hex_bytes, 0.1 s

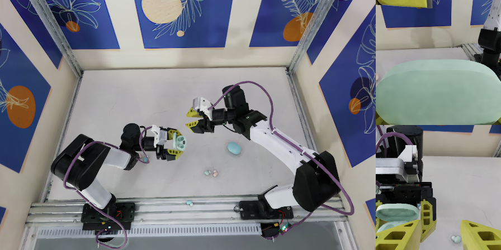R -5 710 447, -94 34 10, 8 -8 99, 35. L -36 798 393, 100 4 -1, -1 2 -100, 58. Camera 961, -1 86 52, 100 1 0

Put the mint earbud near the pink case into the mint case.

7BD89F8238347687E29CA800800800800800800CF1
